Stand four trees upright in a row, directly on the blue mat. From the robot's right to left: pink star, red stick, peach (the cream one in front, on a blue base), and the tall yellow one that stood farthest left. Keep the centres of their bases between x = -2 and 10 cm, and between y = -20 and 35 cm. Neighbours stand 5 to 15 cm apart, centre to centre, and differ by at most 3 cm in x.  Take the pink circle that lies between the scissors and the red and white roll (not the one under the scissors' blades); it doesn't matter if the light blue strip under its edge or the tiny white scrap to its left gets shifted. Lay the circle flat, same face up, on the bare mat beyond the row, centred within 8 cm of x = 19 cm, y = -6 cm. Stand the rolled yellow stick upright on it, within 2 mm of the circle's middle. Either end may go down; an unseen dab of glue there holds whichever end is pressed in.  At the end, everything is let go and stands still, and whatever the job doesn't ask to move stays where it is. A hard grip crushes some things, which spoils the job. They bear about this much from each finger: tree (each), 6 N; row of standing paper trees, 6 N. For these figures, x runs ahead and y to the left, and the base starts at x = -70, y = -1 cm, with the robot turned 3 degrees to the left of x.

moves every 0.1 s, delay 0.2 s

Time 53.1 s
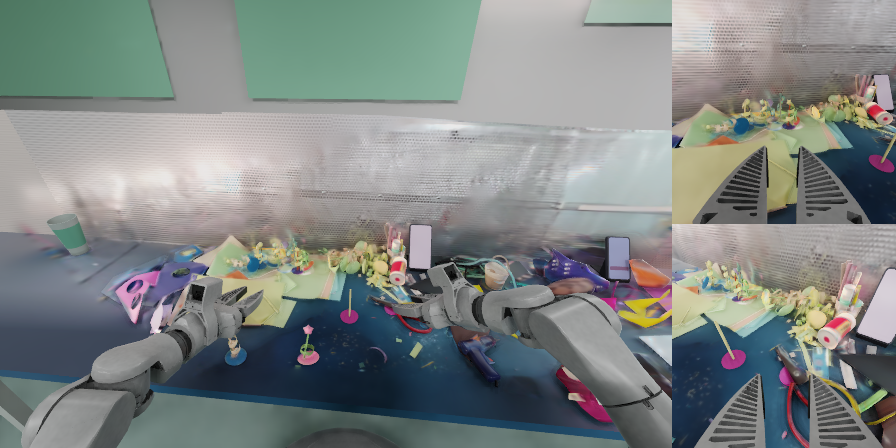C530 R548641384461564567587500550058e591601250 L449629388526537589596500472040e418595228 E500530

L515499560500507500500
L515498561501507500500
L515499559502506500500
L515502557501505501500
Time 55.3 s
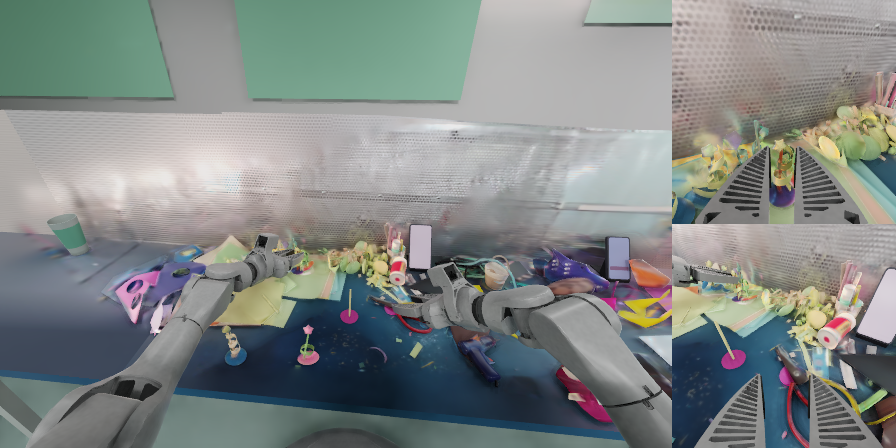C530 R548641384461564567587500550058e591601250 L468641442539537584591500458033e425588287 E500530

hold
hold
hold
L501500500500500500486
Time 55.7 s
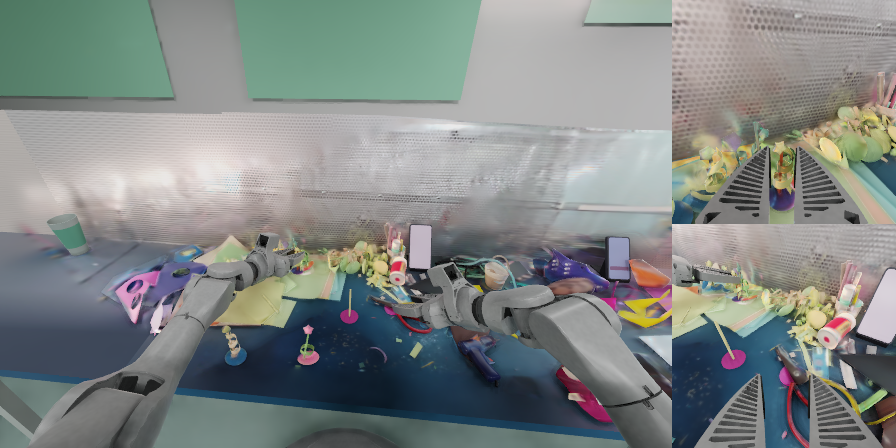C530 R548641384461564567587500550058e591601250 L469641443539537584591500458033e425587288 E500530

L501500500500500500486
L500499500500500500495
hold
hold
hold
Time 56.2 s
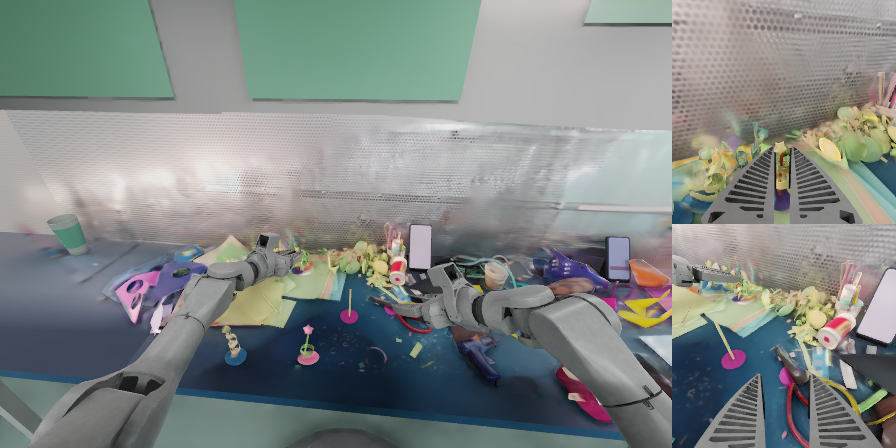C530 R548641384461564567587500550058e591601250 L469641443539537584591500458018e425587288 E500530

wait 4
L499491498
L498481495
L495478485
L495479476500498499500
L496490461499496499500
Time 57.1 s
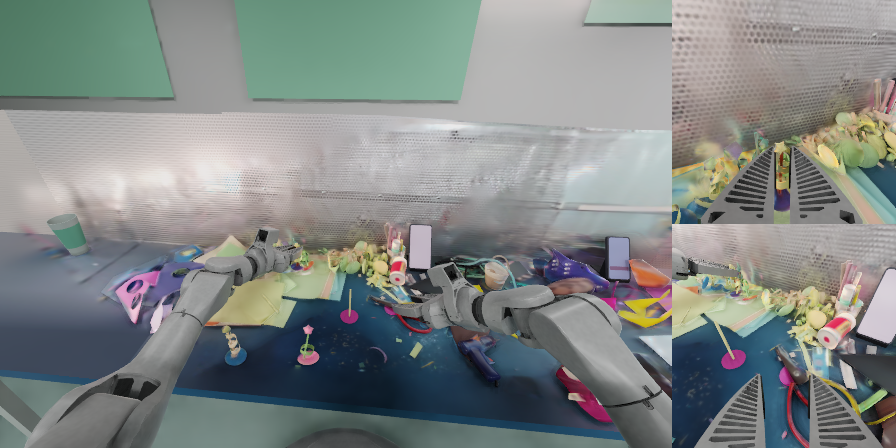C530 R548641384461564567587500550058e591601250 L468633441539537585591501458018e424589283 E500530

L498501449499495499500
L499507440499494499500
L500508437499494499500
L500509436498494499500
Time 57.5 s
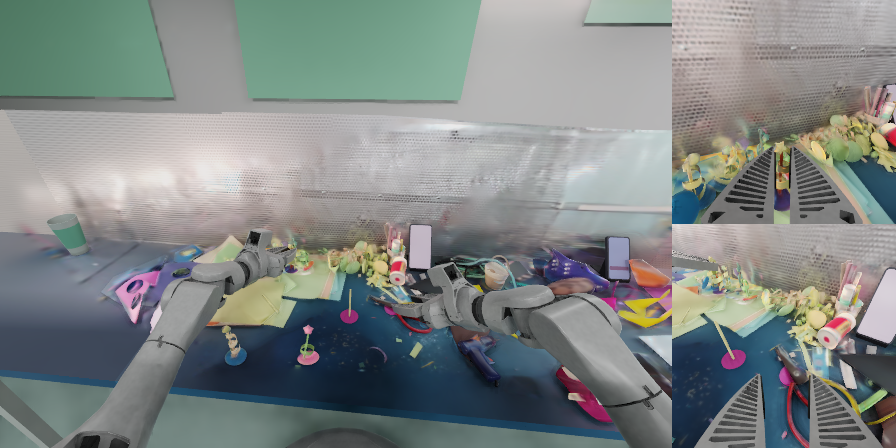C530 R548641384461564567587500550058e591601250 L465629424532536588594502466018e423596265 E500530

L499509436498494499500
L499507437498494499500
L497507437499494499500
L496507437499494500500
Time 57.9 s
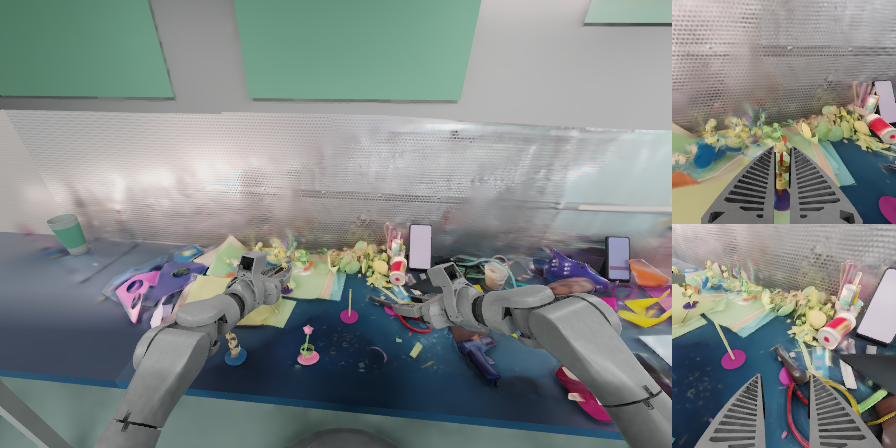C530 R548641384461564567587500550058e591601250 L465629400524536590597501474018e425600241 E500530

L496506438499494500500
L497505440499494499500
L498506441499494499500
L498514453499495499500
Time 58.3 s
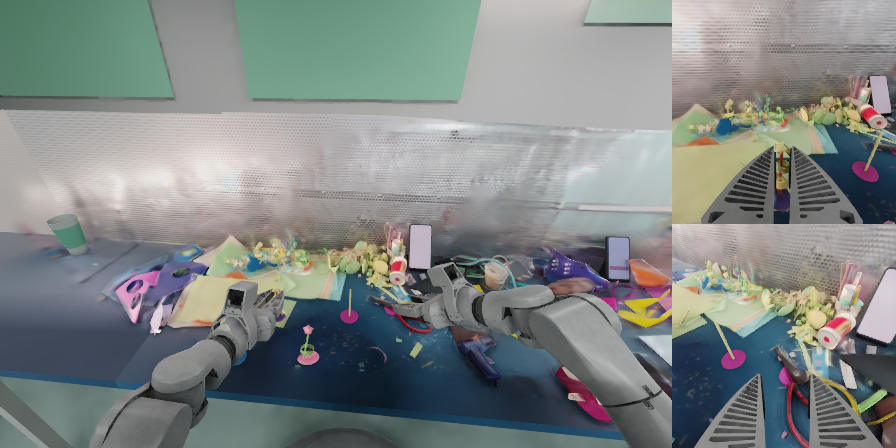C530 R548641384461564567587500550058e591601250 L463630377516537592598501482018e429597217 E500530

L499522464499497499500
L499524478
L500523487
L501516494
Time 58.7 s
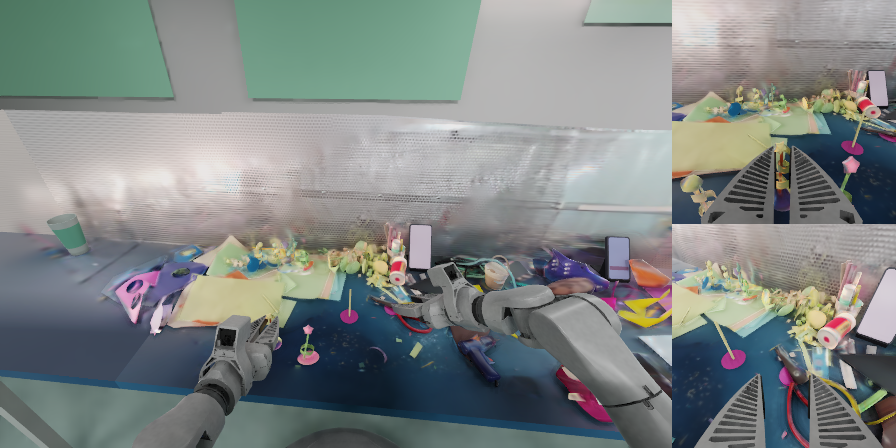C530 R548641384461564567587500550058e591601250 L462637362512537592599500487018e432591202 E500530

L501512496
L500508498
L500506498
L501502499
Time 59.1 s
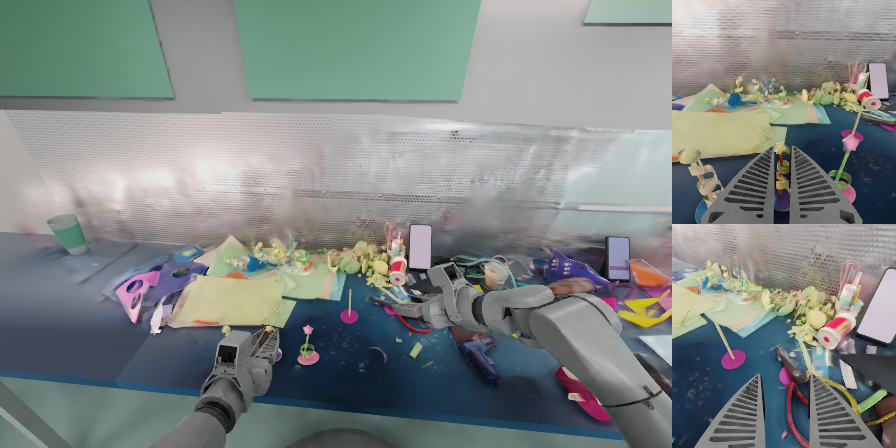C530 R548641384461564567587500550058e591601250 L462642361512537592599500487018e432590201 E500530

hold
hold
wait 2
L500500499500500500522
L500501499500500500522
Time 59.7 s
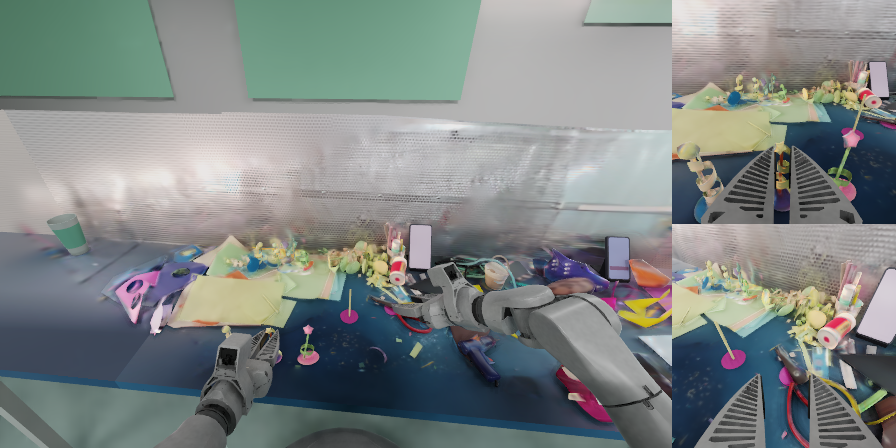C530 R548641384461564567587500550058e591601250 L462642361512537592599500487018e432590201 E500530

L500500499500500500512
hold
hold
hold
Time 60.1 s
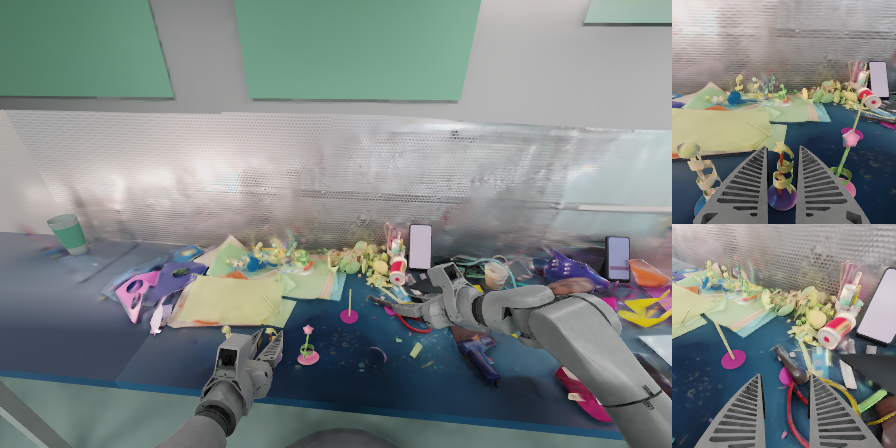C530 R548641384461564567587500550058e591601250 L462642360512537592599500487039e432590200 E500530

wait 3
L500491501
L500481502
L499470504
L497464506
L494471516500498500500
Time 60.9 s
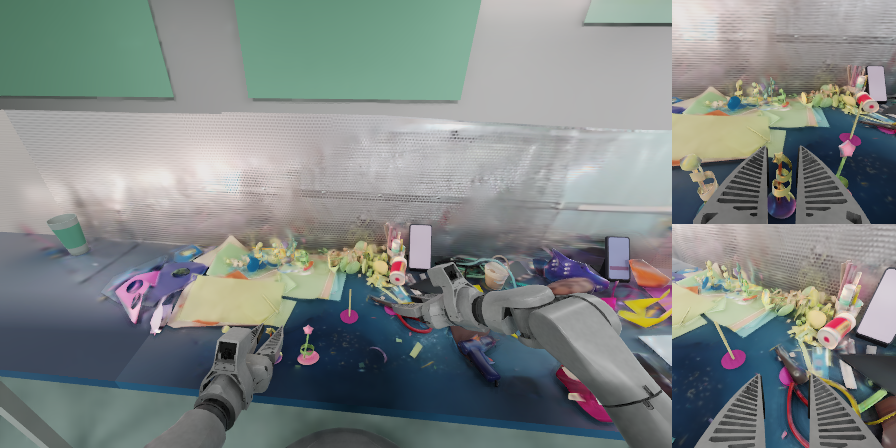C530 R548641384461564567587500550058e591601250 L462635361512537592599500487039e432591201 E500530

L491481527500496500500
L486491540501493500500
L484496549501492500500
L481501554500492501500
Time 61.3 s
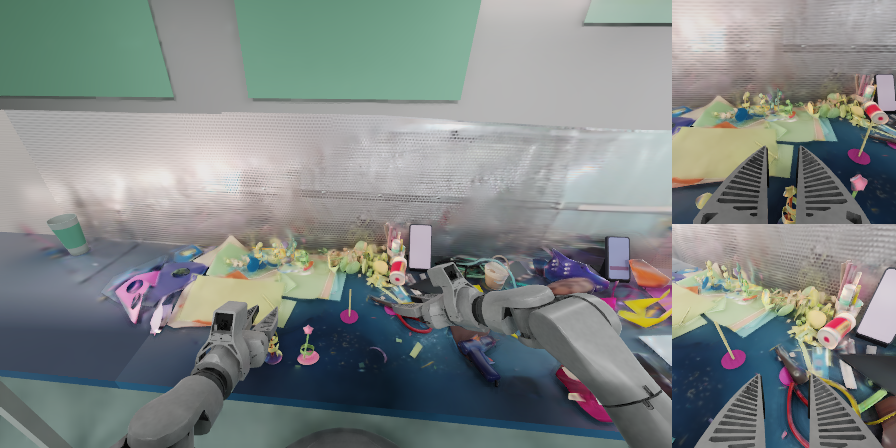C530 R548641384461564567587500550058e591601250 L458627371506537593600501493039e434595210 E500530

L481500557500492501500
L481499557501492501500
L481499557501492501500
L481500557501492501500
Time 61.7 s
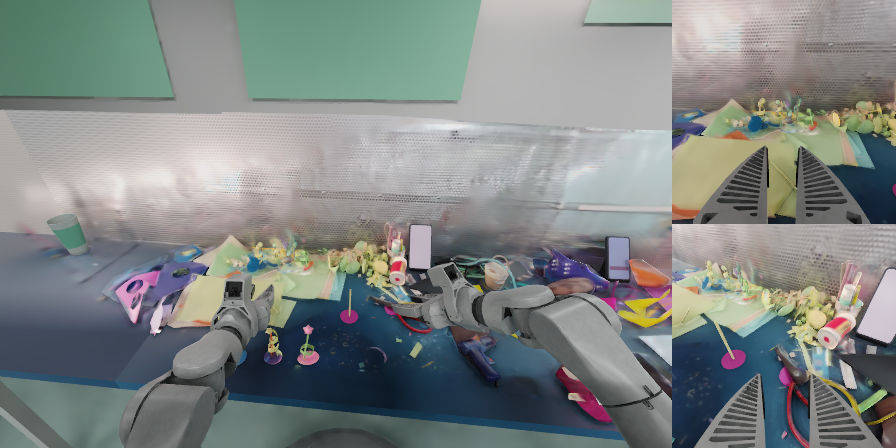C530 R548641384461564567587500550058e591601250 L450629392495538592600503505039e439603230 E500530

L481499557500492501500
L480498557501492501500
L480498557501492501500
L482504554501494500500
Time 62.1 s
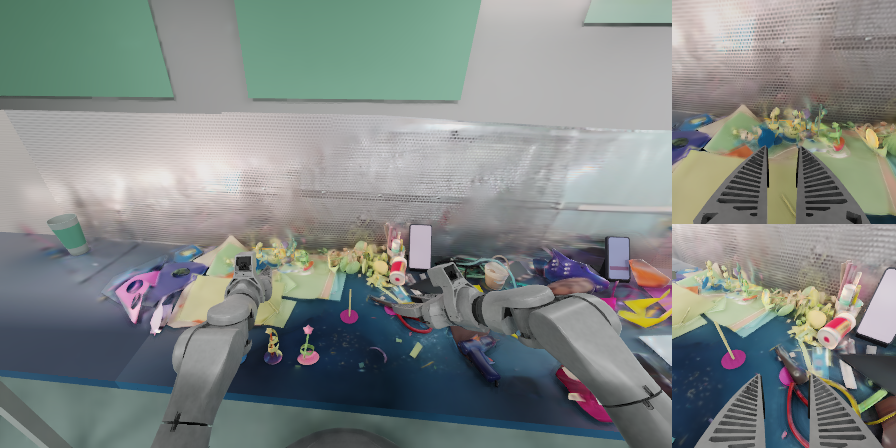C530 R548641384461564567587500550058e591601250 L442631413484538591599505516039e442604252 E500530

L485509551501495500500
L488513540
L492513532
L493511522
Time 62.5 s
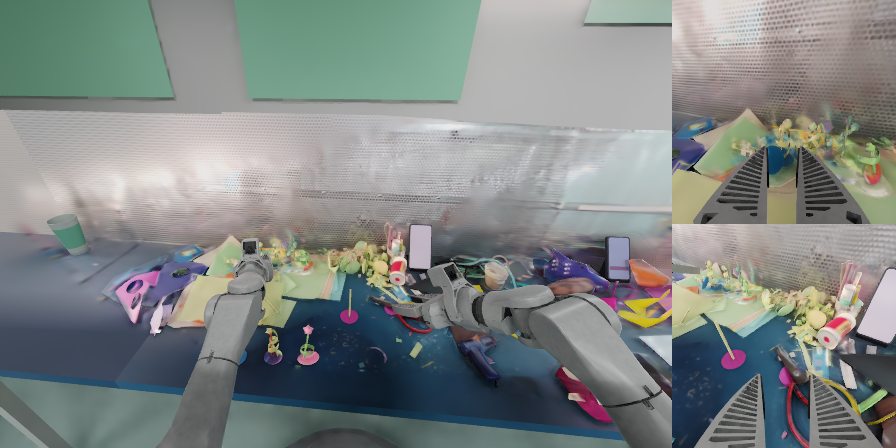C530 R548641384461564567587500550058e591601250 L436637432477538590597505523039e444601270 E500530

L495507516
L497502509
L498499504
L499498502
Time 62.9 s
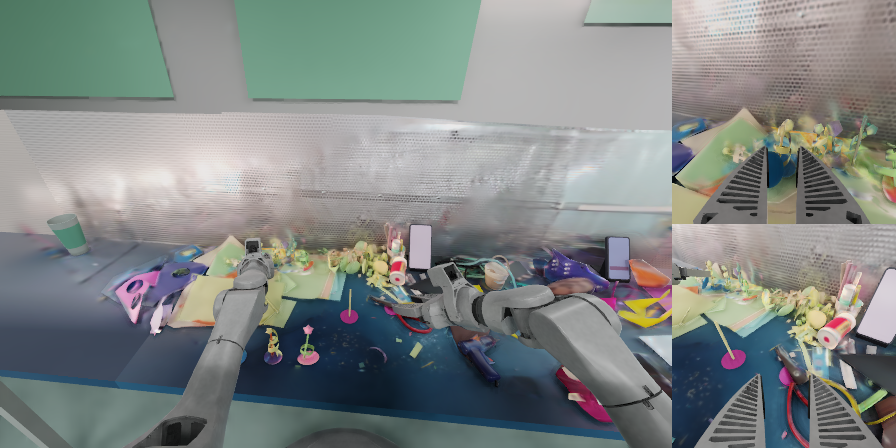C530 R548641384461564567587500550058e591601250 L434641438477538590597506523039e443598277 E500530

L499499502
L499498501
L499498501
hold
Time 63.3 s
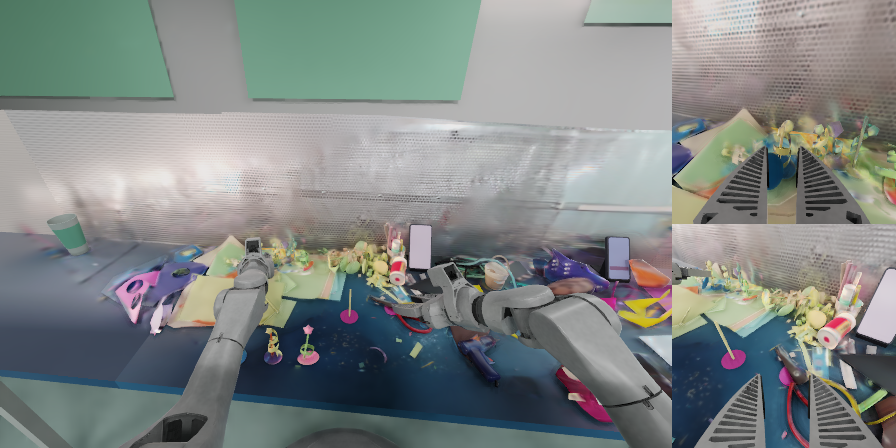C530 R548641384461564567587500550058e591601250 L434641438477538590597506523039e443598277 E500530

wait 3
L498503508
L495507516
L494507522
L494506523
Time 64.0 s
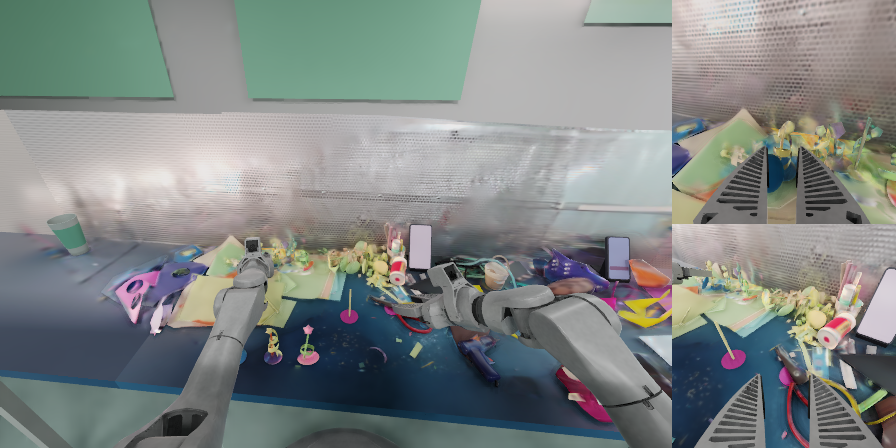C530 R548641384461564567587500550058e591601250 L433642441477538590597505523039e443596281 E500530

L496503519
L497502514
L498501509
L498500506
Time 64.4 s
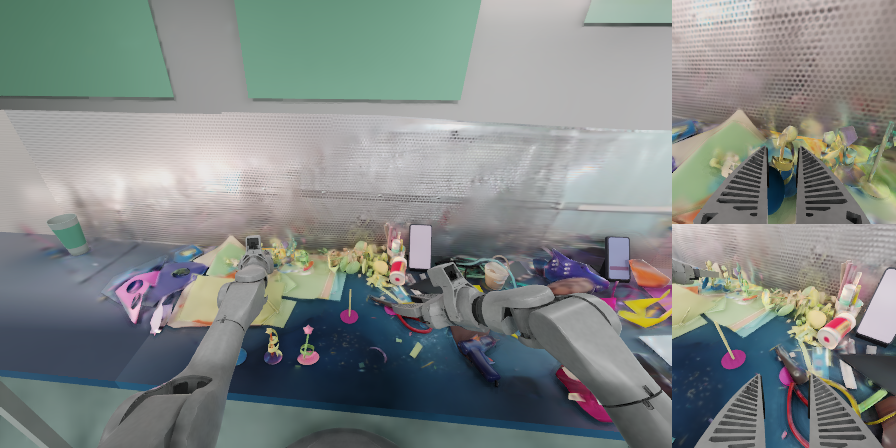C530 R548641384461564567587500550058e591601250 L431645448477538590597505523039e441592288 E500530

L499500503
hold
hold
hold
